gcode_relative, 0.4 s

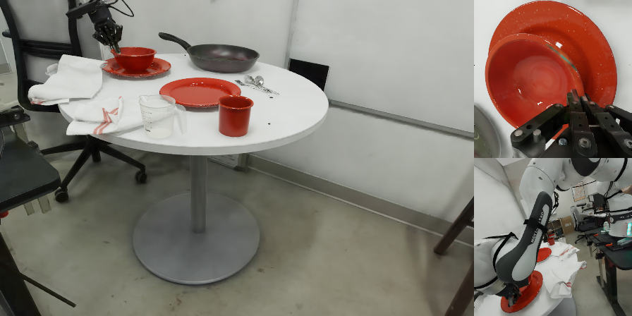R 679 290 62, 15 -34 -93, -40 84 -37, 4. Camera -1 -801 357, 70 50 -52, 62 -78 7

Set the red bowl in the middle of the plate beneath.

G91 G1 X0.6 Y-0.7 Z-2.0 A0.0 B0.0 C0.0 S0.2
